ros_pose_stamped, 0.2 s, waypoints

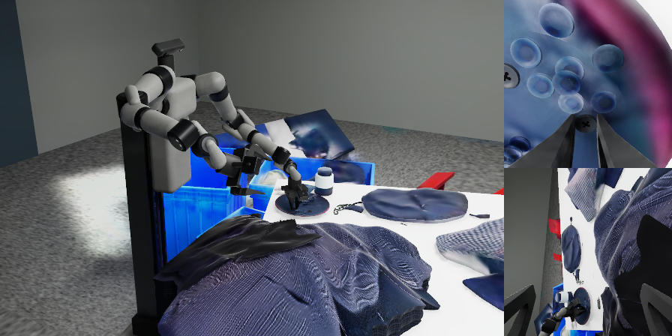R 506 -425 432, 68 61 -41, -4 -53 -85, 89. L 394 301 15, 0 1 -100, -80 -60 0, 18. Camera 923 -1648 927, -33 88 -34, 94 35 0
right_pose: {position: {x: 0.5058, y: -0.4246, z: 0.4319}, orientation: {x: -0.817, y: 0.192, z: -0.312, w: 0.446}}
right_gripper: {position: 0.0891}
left_pose: {position: {x: 0.3942, y: 0.3010, z: 0.0155}, orientation: {x: -0.895, y: 0.447, z: 0.000, w: 0.003}}
left_gripper: {position: 0.0178}

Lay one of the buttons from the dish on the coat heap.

right_pose: {position: {x: 0.5058, y: -0.4248, z: 0.4318}, orientation: {x: -0.817, y: 0.192, z: -0.312, w: 0.446}}
left_pose: {position: {x: 0.3978, y: 0.3031, z: 0.0350}, orientation: {x: -0.895, y: 0.447, z: 0.000, w: 0.003}}
left_gripper: {position: 0.0162}
